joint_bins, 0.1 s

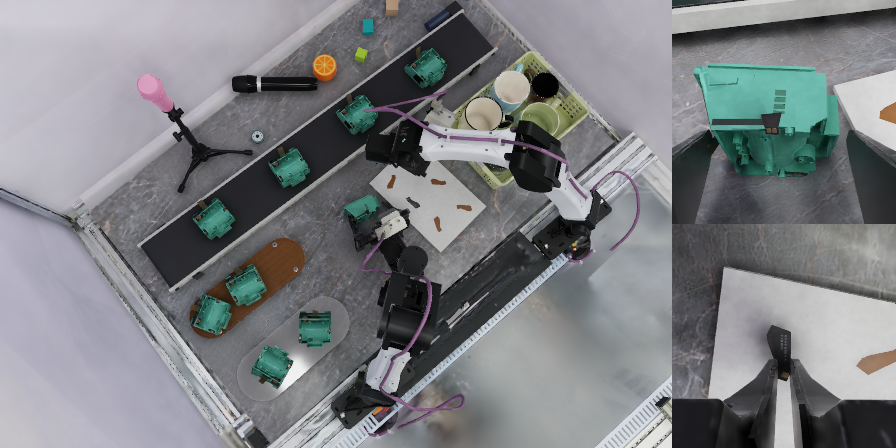R joints 36 130 102 -74 28 110, 349 -112 36, 12 -47 -87, -95 -31 4, 9. L joints -54 117 26 79 -44 -7, 318 63 49, 98 -16 -14, -16 -99 -2, 82. Camera 138 300 1402, 15 -12 -98, -62 -78 0

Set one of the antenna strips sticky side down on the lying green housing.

128 128 128 128 128 128 13 128 128 128 128 128 128 250
